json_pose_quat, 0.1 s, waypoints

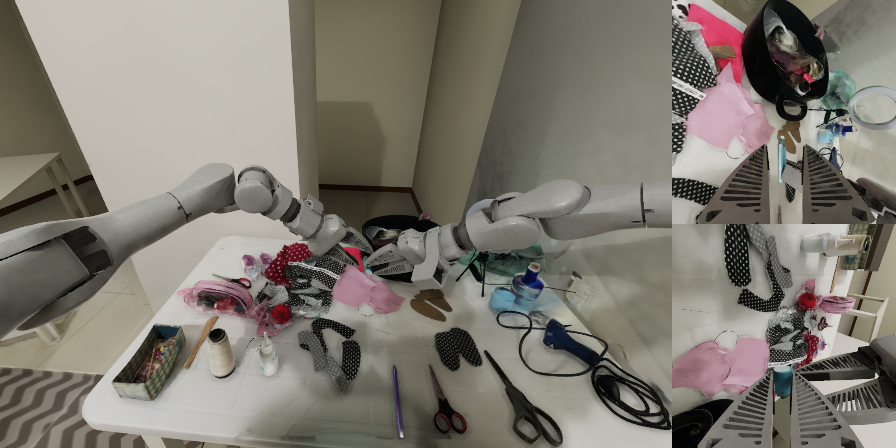R 438 -67 174, 43 64 -64, 0 71 70, 22. L 466 -41 185, 26 -69 -67, 0 -70 72, 46. Base. Camera -119 28 616, 87 0 -49, 1 -100 1
{"right": {"position": [0.438, -0.067, 0.174], "rotation": [0.202, 0.082, 0.903, 0.370], "gripper": 0.022}, "left": {"position": [0.466, -0.041, 0.185], "rotation": [0.386, 0.913, 0.049, 0.119], "gripper": 0.046}, "base": [0.000, 0.000, 0.000]}

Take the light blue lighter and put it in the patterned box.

{"right": {"rotation": [0.204, 0.085, 0.903, 0.369], "gripper": 0.000}, "left": {"position": [0.467, -0.043, 0.183], "rotation": [0.380, 0.916, 0.046, 0.122], "gripper": 0.048}}
